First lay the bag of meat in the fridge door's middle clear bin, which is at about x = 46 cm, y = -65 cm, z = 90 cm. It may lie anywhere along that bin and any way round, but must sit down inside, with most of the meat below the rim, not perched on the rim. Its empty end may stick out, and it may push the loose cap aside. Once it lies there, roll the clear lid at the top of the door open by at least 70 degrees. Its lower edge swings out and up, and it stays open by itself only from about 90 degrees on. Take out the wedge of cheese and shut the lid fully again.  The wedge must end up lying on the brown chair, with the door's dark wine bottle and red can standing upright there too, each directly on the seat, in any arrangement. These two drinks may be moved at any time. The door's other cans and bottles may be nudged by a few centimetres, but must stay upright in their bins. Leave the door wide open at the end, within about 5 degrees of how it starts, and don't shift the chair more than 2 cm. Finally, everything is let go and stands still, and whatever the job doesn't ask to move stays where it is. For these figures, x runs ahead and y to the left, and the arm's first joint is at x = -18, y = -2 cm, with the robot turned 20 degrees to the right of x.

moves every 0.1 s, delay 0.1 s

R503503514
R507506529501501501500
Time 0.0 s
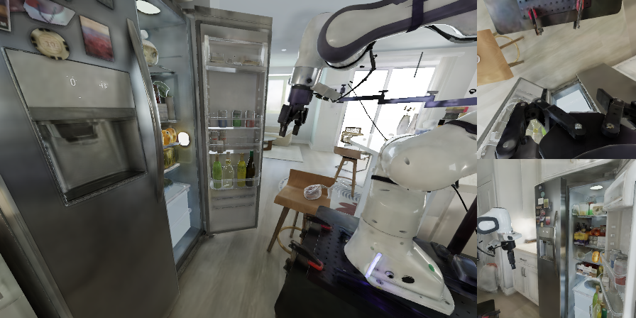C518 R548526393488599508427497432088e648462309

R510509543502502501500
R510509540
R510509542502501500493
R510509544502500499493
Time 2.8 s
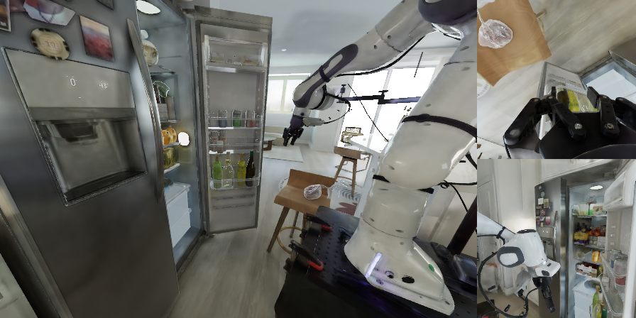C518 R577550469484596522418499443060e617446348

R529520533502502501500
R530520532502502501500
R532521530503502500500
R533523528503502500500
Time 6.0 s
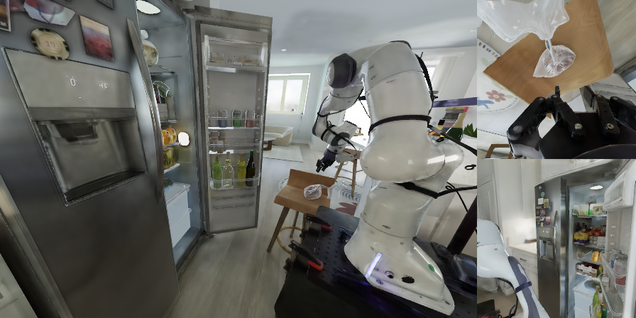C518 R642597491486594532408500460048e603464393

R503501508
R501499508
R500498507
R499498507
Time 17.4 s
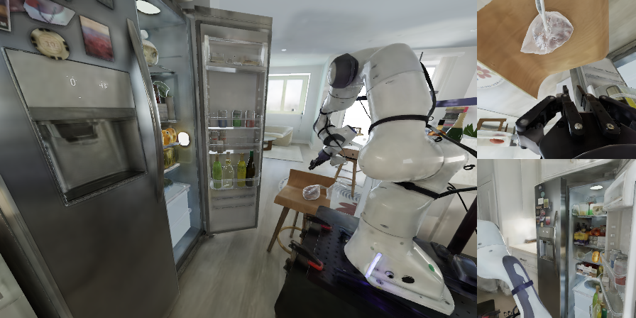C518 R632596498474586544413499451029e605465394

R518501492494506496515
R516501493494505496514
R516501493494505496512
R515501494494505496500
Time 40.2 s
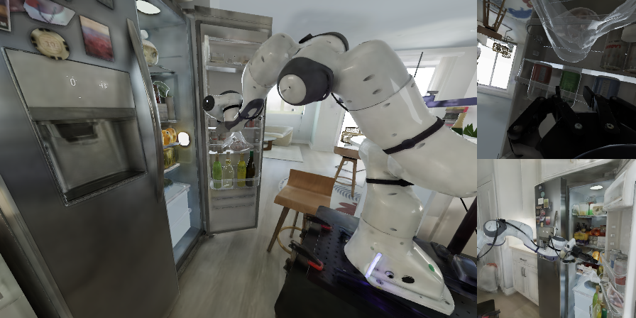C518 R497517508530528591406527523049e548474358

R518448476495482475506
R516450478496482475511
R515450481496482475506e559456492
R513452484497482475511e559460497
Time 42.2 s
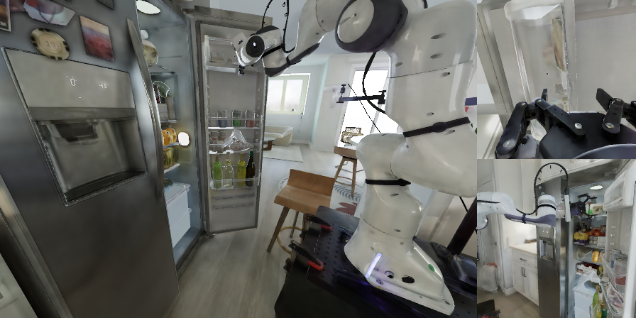C518 R503429511485489598490599509087e579452359

R485480519505497491500
R485493508504497493500
R488495501503497495500
R494493499502497496500
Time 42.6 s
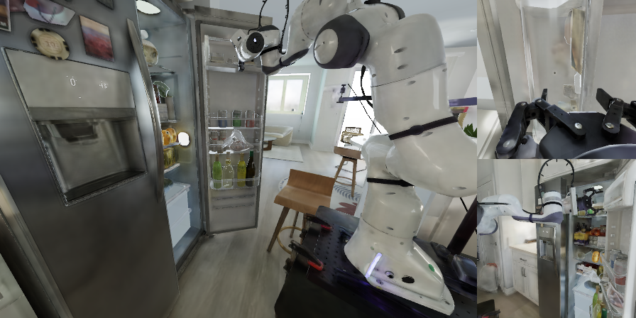C518 R501426516484487598495599512087e574456365

R498493499501497497500
R501494500501498498500
R501497500
hold
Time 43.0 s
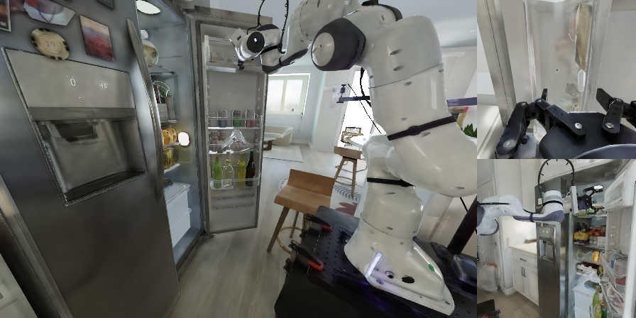C518 R500424516481486597497599514087e573457366

R499501499
R499502499
hold
hold
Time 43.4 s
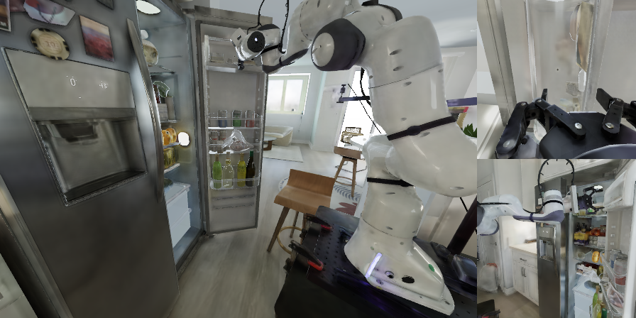C518 R500424516481486597498599514087e573457366

hold
R500501503
R499501506
R499501507
R498500509
R498499510
R497498509
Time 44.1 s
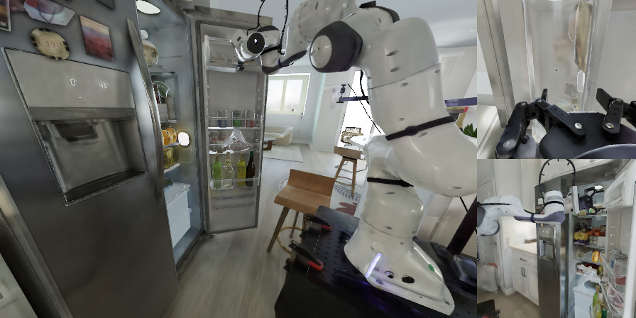C518 R499425517481486597498599514087e572458367

R497498509
R497497508
R497497508
R497497508
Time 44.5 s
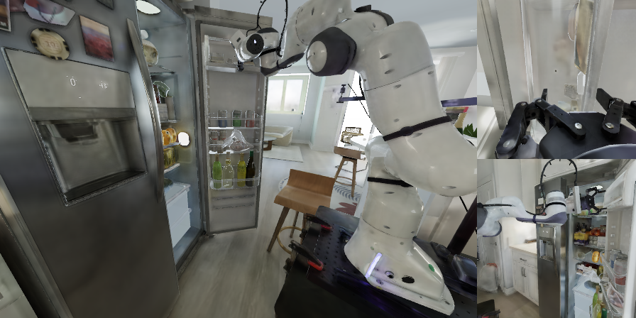C518 R499425520481486597498599514087e571459370

R497498508
R497498508
R497498508
R497498508
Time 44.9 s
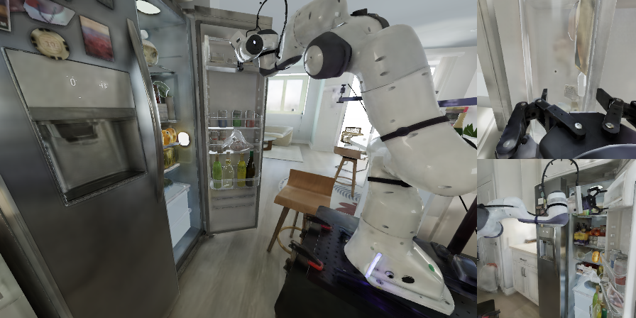C518 R499425521481486597498599513087e571460371

R497498508
R497498508
R497498508
R497498508
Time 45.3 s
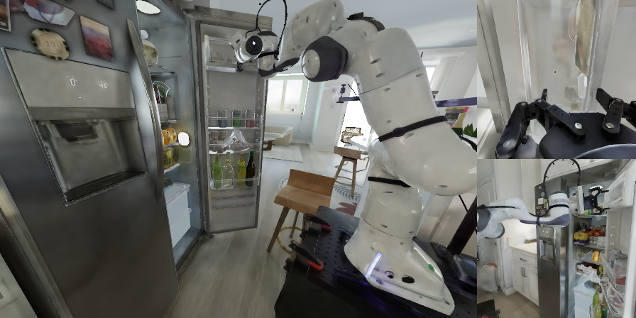C518 R498425523481487597498599513087e570461373

R497498509
R497498510
R500500500500500500500
R500500500
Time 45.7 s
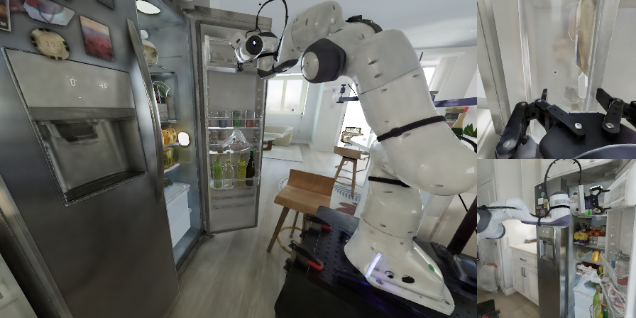C518 R498425524481487597498599513087e571462375

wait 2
R500494500
R500489501
R500483498
R502479496
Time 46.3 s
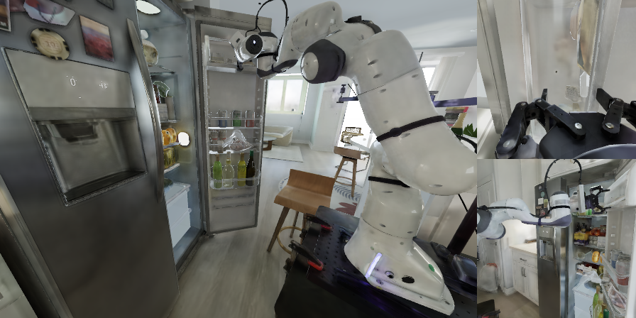C518 R498423524480487597499599513087e571462375

R506474493
R509470492
R516461492500500501495
R521454492501499501495
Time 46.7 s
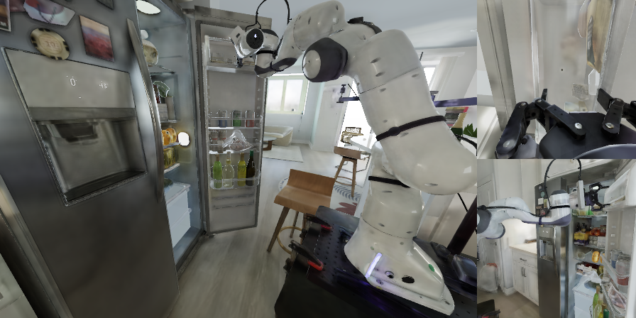C518 R498417522478487597499599513086e573461376

R530452495501498501482
R534455497501498501486
R535460501501497501476
R533465504501496501486
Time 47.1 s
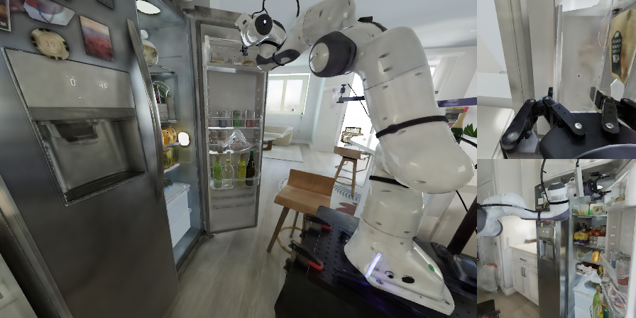C518 R506403521477485596498599515068e578460378

R529469508501495501480
R525472511501495500487
R519474514501496500490
R514476515501497500500
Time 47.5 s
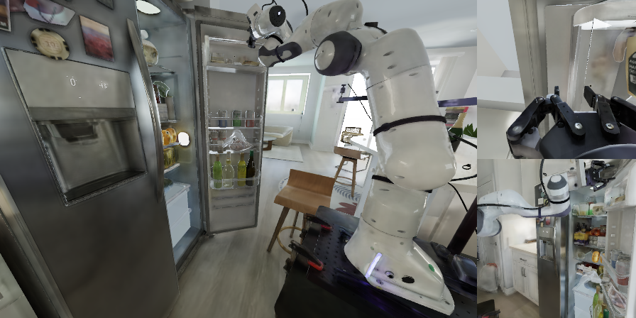C518 R515394524472484595496599516047e583460382

R506484512
R501494511
R497501508
R496503506
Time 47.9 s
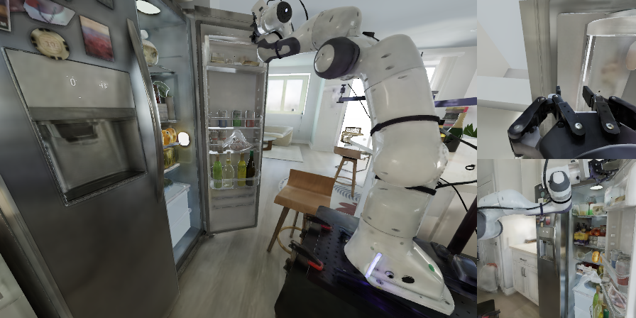C518 R518390526470482594496598518045e584462386

R497503505
R498502504
R499502503
R499501502
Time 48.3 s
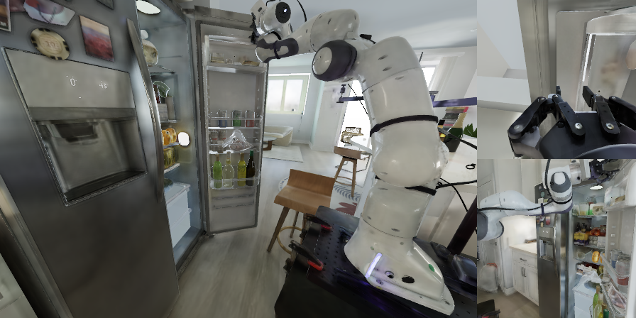C518 R517390527470483594496598517045e584463387

R500501502
hold
hold
hold
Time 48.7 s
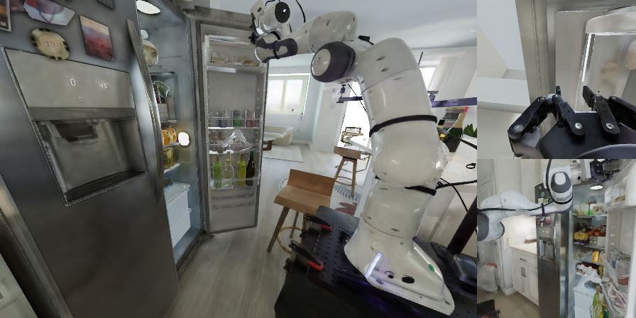C518 R517391527471483594496599516045e583464387

hold
hold
R499505485496502499515
R498510471493504498515
R498511467492504499513
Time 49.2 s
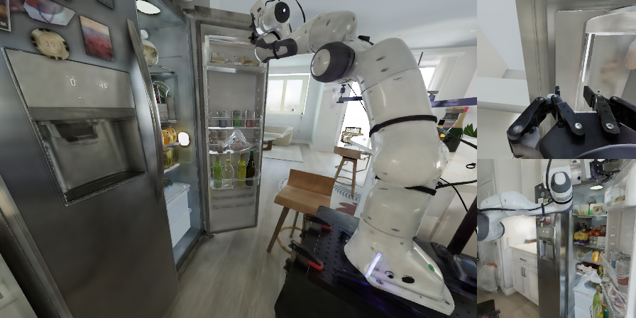C518 R515391526472484595498599516057e583463385

R500522468487504499513
R503534474483505498510
R502543481480505497518
R499544485481504497512
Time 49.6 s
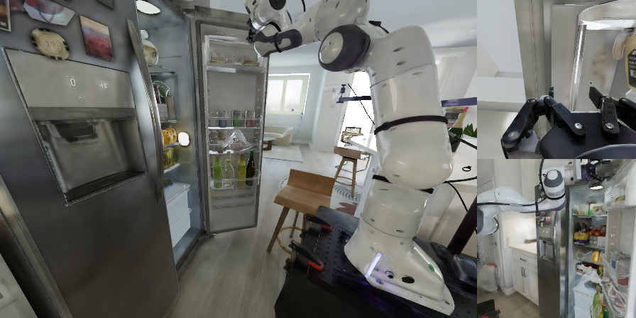C518 R512395519476496597501600504071e583458377

R498540487484503498509
R500530490489501498500
R500525491490501498509
R501522491491501498509
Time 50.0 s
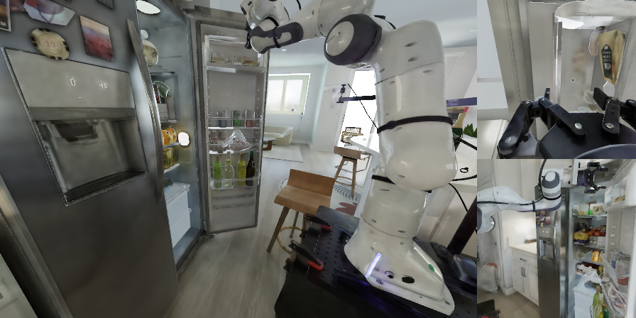C518 R510403518480509598503600492081e584456374

R501520491491501498507
R500517490492500499500
R501515491493500499500
R501514492494500499500
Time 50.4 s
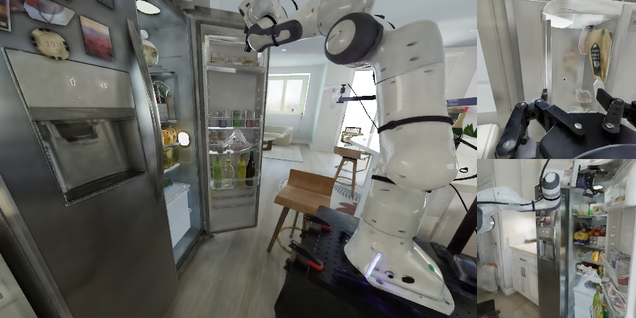C518 R509408517481516597504599485088e583456373

R502514492494500499500
R502512492494500499500
R502509492496500499500
R503506493497500500500
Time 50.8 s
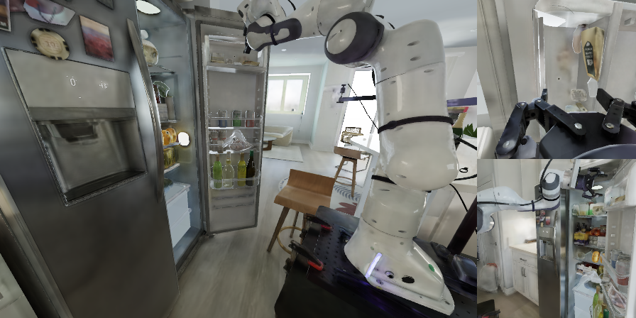C518 R508411517482520596505598481088e583456373

R504504493
R505503494
R505503494
R505503494
R505503494
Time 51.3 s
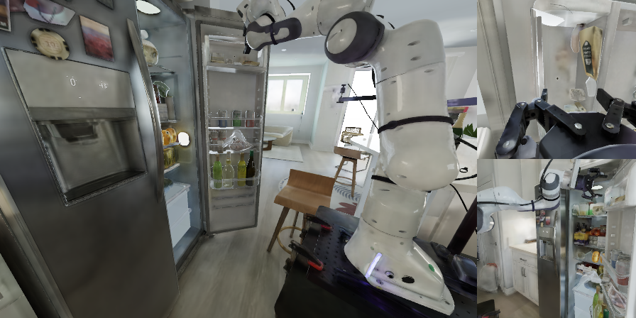C518 R508411516482520596505598480088e583455373

R504503495
R503503497
R502503499
R501502501
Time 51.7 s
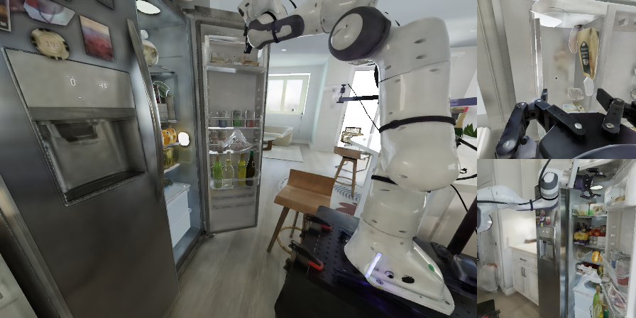C518 R509412515481522596505598479088e584454371

hold
hold
R499498501
R499498501
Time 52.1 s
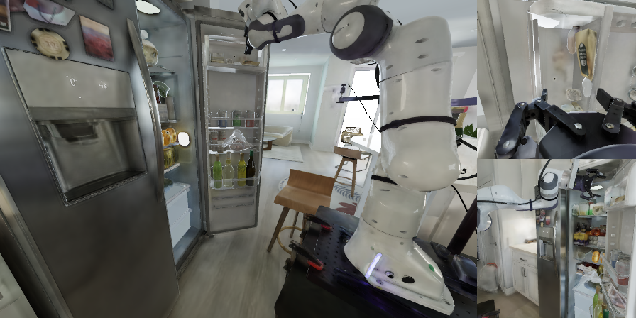C518 R509412515481522596504598478088e585454371

R499498501
R499498501
R499498501
R499498501
R499498501
R499498501
R499498501
R499498501
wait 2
R501513506503499500500
R502527511506497500500
R503541514507496501500
R504551516507495501500
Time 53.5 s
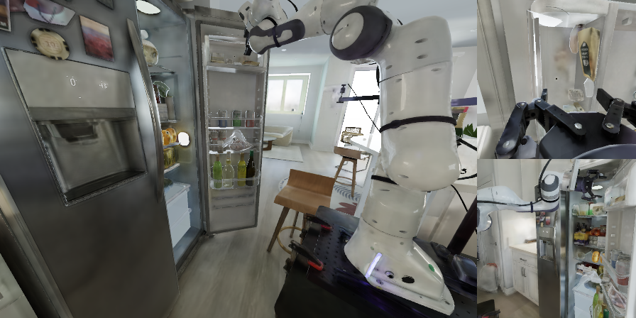C518 R509415518480515597504599485088e585454371

R505553515506495501500
R504545511505495501500
R500533519502496501500
R495521527
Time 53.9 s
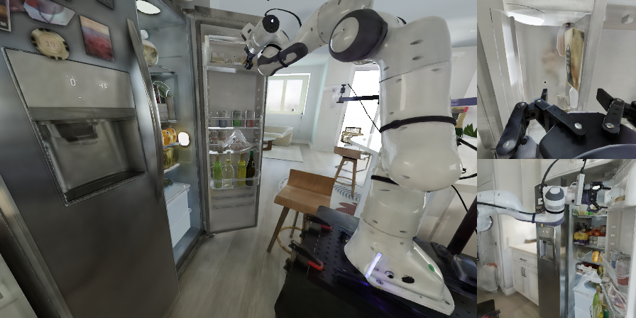C518 R510429524475509597504600492088e586455373

R494511523
R492504528
R491500530
R491498532
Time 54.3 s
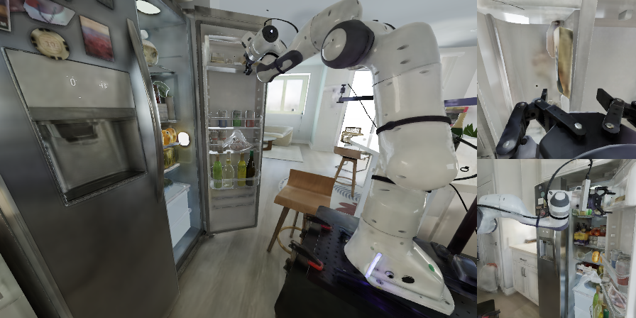C518 R509433530474510596502600490088e583458378

R494498527
R496498520
R499497513
R500501508
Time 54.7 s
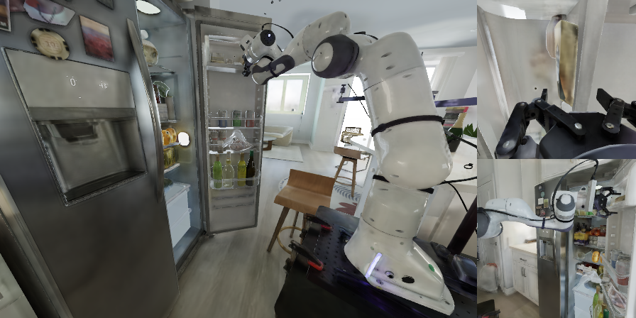C518 R507433535474509596502600492088e581462383

R501506506
R502510506
R502512505
R502512504
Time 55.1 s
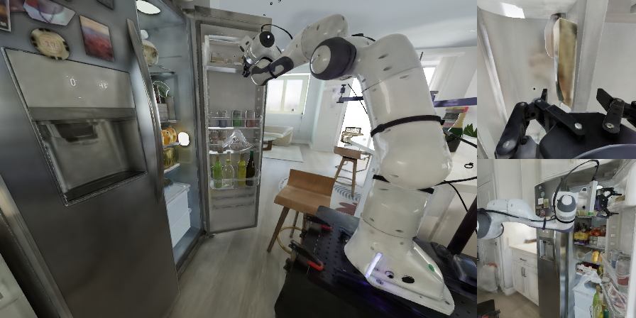C518 R507435536474509596503600492088e580463384

R502512502
R502513501
R502514501
R503512501
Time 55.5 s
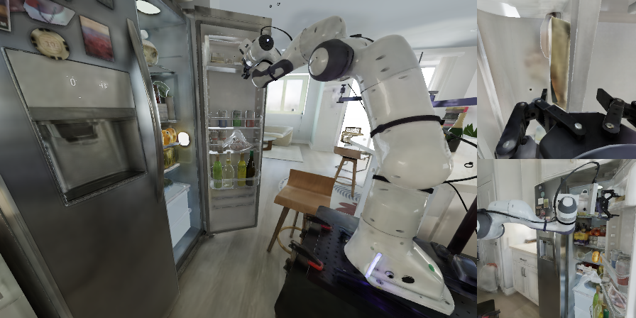C518 R506437536474508596503600492088e580463384

R503509500
R503506500
R503505500
R503505500
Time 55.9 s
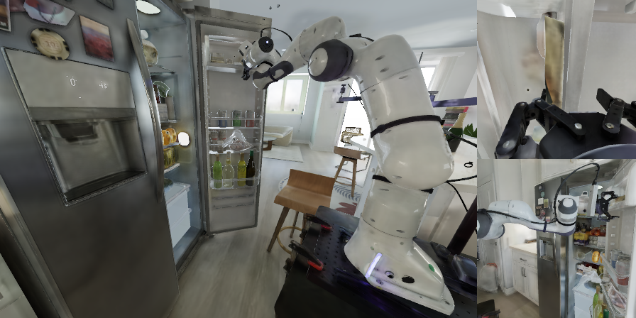C518 R506438537474508596503600492088e579463384

R503505500
R503504500
R503503500
R502503500
R502503500
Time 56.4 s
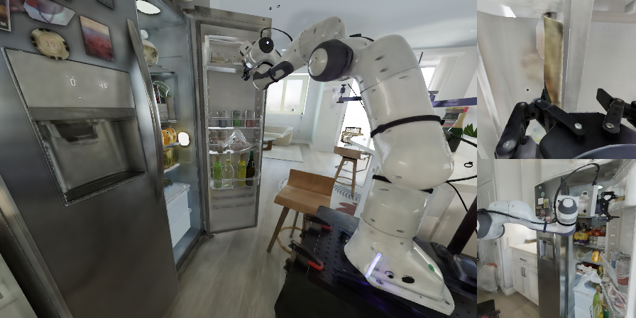C518 R507438537474508596503600492088e579463384

R502503500
R502503500
R502503500
R502503500
R502503500
R502504500
R501504500
R501504500
R502504497
R502504494
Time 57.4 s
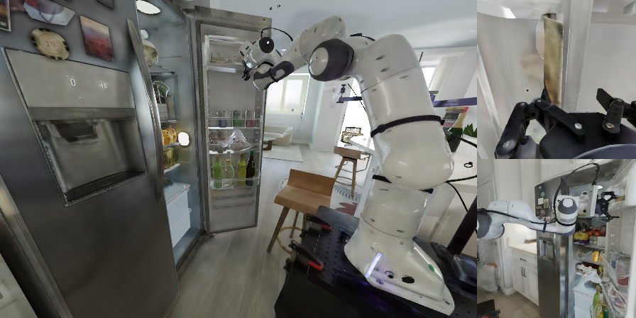C518 R507438536474508596503600492088e580462383

R503504491
R503504489
R502504487
R502504487
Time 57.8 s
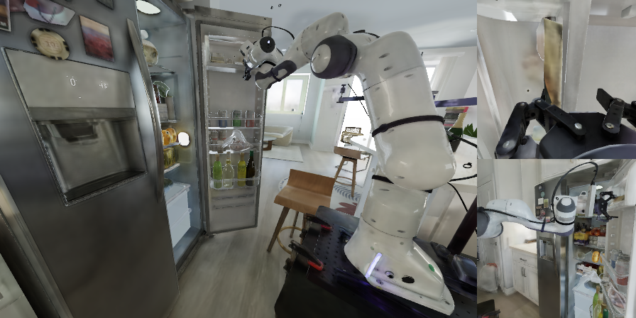C518 R508438535474508596503600493088e580461381

R500504489
R499504492
R497504495
R496503496
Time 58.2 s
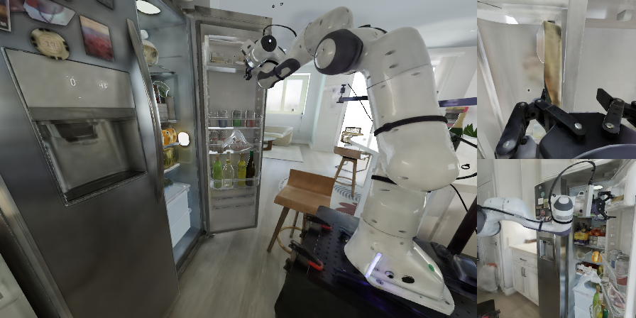C518 R510438532475509596503600492088e582459379

R495497497
R495491497
R495485497
R495479497
R495474498
